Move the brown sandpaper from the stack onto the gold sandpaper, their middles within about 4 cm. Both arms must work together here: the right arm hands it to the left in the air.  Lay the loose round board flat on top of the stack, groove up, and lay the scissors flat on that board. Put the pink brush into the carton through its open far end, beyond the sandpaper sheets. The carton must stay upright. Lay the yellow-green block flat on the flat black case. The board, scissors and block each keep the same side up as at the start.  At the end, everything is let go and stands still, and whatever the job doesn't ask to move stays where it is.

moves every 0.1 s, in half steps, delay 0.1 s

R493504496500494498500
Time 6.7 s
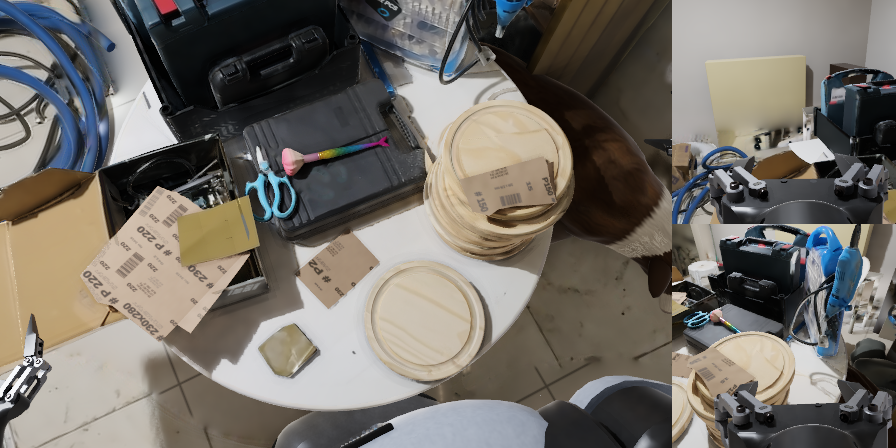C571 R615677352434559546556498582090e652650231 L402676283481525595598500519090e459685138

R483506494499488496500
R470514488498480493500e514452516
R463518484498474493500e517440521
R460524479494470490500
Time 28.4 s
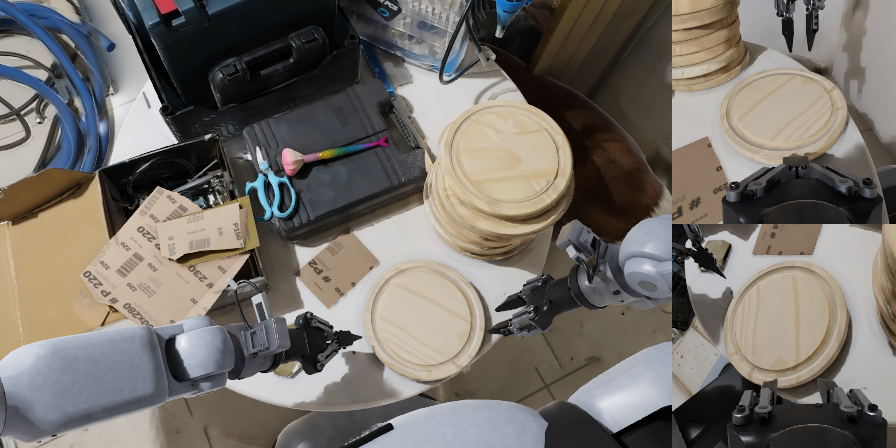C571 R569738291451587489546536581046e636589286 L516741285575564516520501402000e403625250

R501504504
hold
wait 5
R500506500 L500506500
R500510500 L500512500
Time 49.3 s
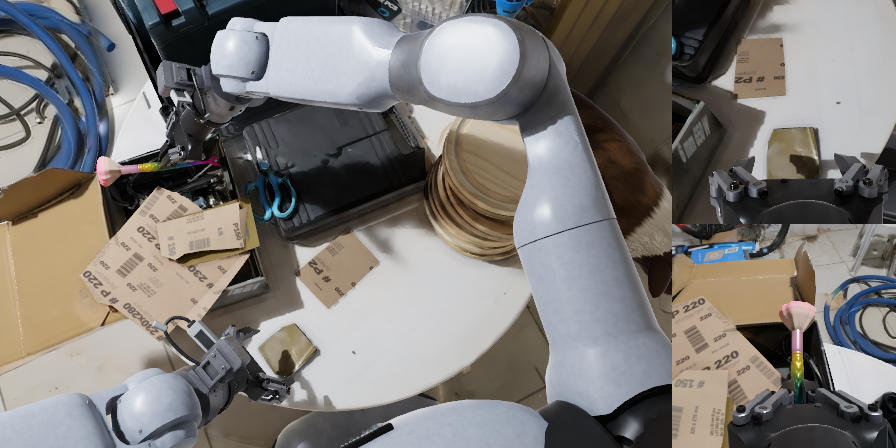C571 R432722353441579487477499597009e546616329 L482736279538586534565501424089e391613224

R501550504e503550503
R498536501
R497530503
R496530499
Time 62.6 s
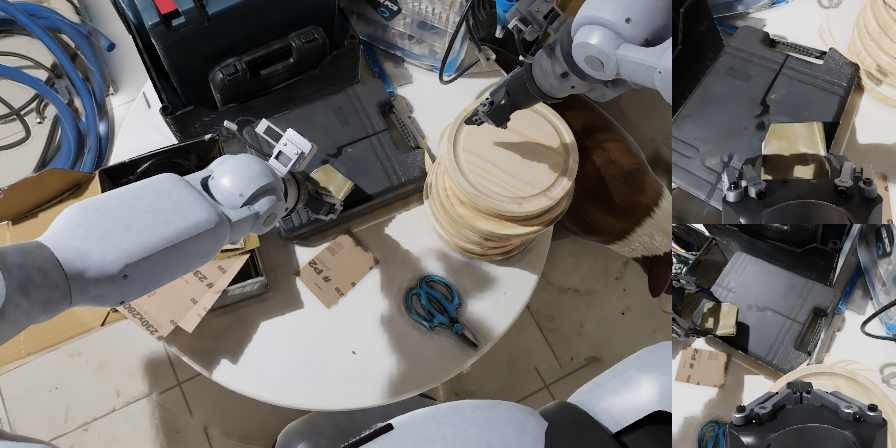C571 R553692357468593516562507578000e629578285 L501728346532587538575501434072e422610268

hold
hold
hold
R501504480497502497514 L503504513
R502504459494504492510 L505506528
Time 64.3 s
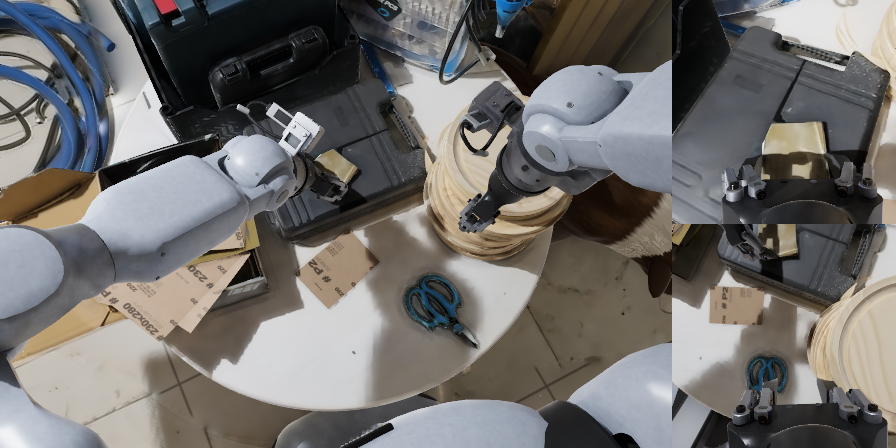C571 R554696319491600502570505572045e596549276 L503737357532586539575501434072e429620274

R506536446494502490500e424484514
R507542434490500489500e413484519
R513550441491502487500 L500500498500500500519
R510558451492502490500 L500500498500500500519
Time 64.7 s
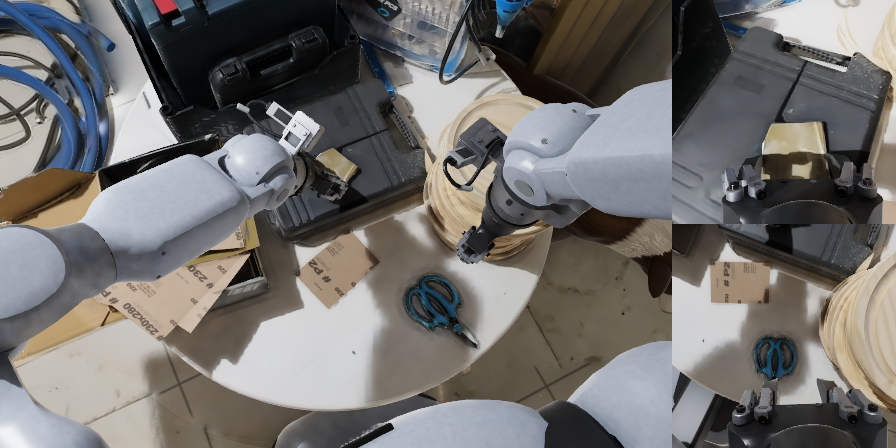C571 R555703309497600498571503570045e584548280 L503737358532586539575501434073e429620274

R510560451492502492500 L500500500500500500516
R509540465493500494500 L500500502500498500505
R509542465493500494500
R509554465496502493500
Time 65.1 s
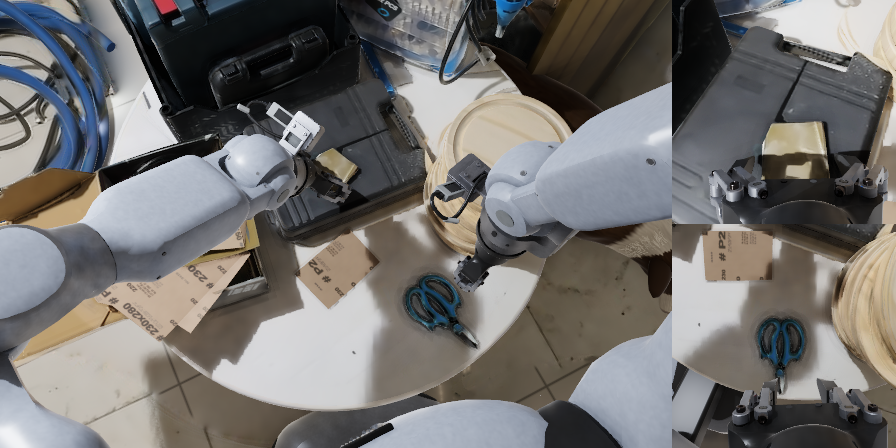C571 R557712302502600494572503569045e578551289 L503737358532586539575502434089e429620274

R512562454492502490500e485552575 Le493508496
R507542465494500492500e501542554 Le493508496
R503542466495500497500
R505554464495502495500
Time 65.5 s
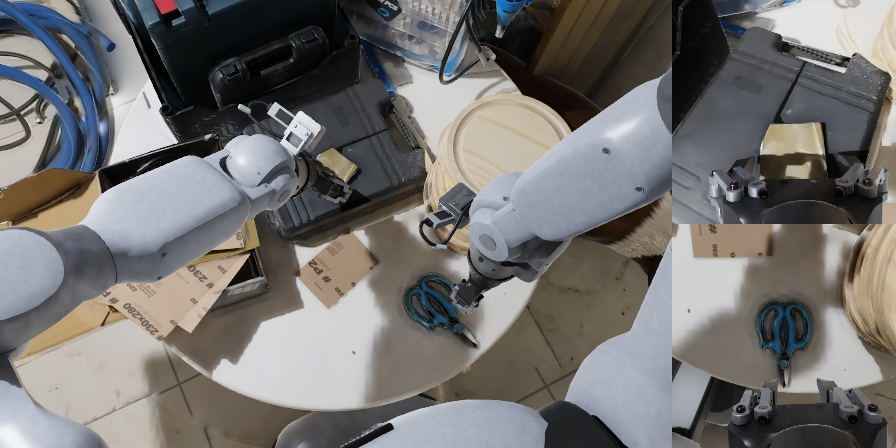C571 R558724296507599491574501568045e574561303 L504737357532586539576501435089e429621274

R509556457492502492500
R508546467493500494500 L495482497
R507540473495500495500e501554544 L495466495
R504524485e514536526 L491444487
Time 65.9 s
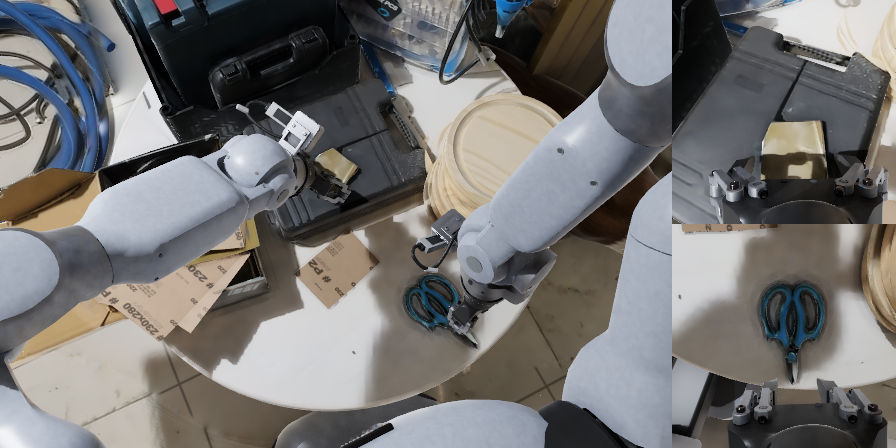C571 R560734289511599487574500567045e570571313 L503736357532587539576501435089e427620273

R496508493 L485436478
L487450480
L489460479
L488464474e488456482
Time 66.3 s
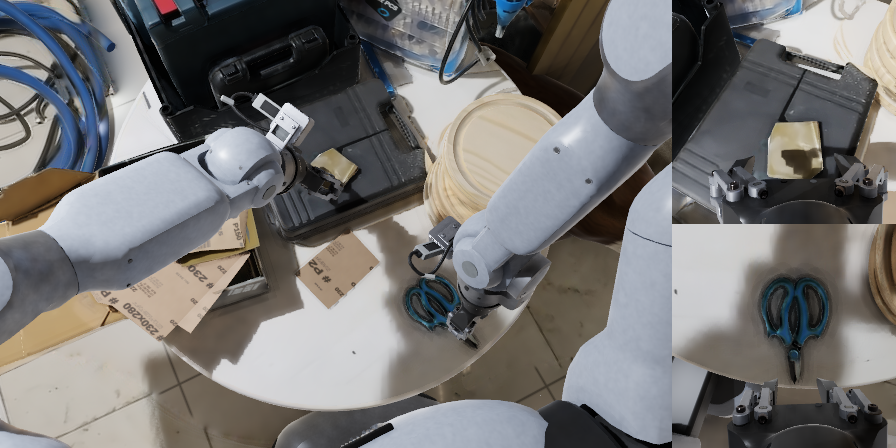C571 R560736288512598486575500567045e572575316 L500725353532586539576501435089e423612269

Re522506504 L487464480e492452483
Re526506503 L488472482
L491482485
L493486488
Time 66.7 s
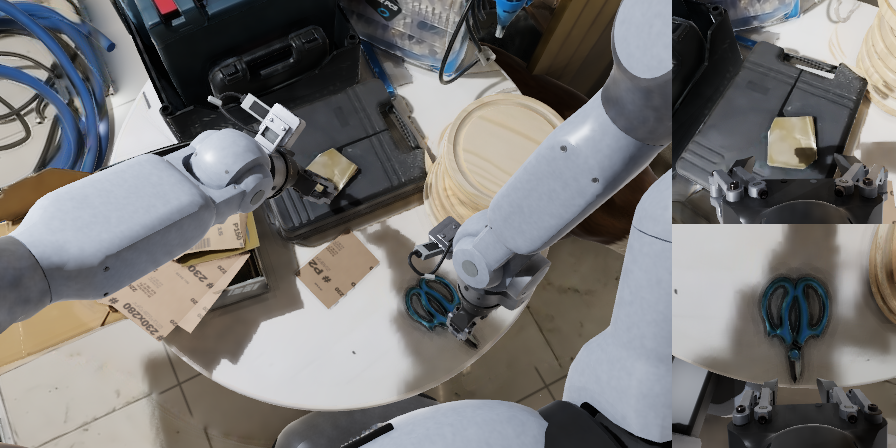C571 R560736287512598486575500567045e574575316 L497719350532586539576502435089e421605266

L495488488e504472493
L497488489e507468496
Re524506502 L496490491
Re526508503 L498492491
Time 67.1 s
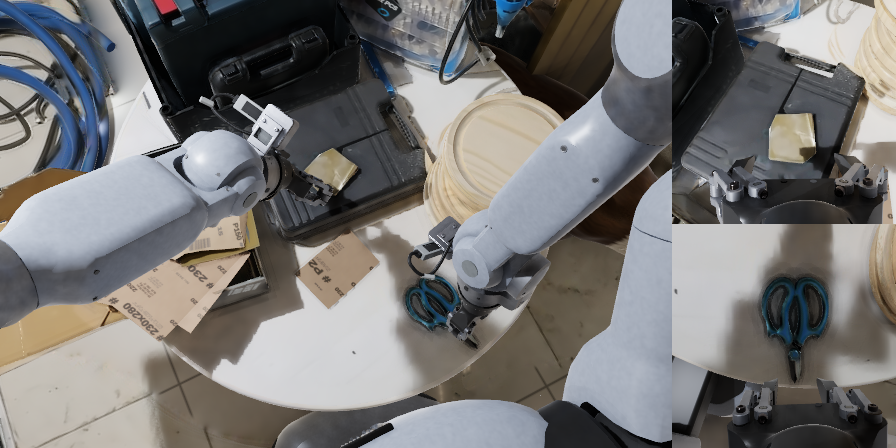C571 R560736288512598486574500567045e574576316 L496716348532586539576501435089e420601264

L496492491
L498492493
L499496496e506484500
Le508486502
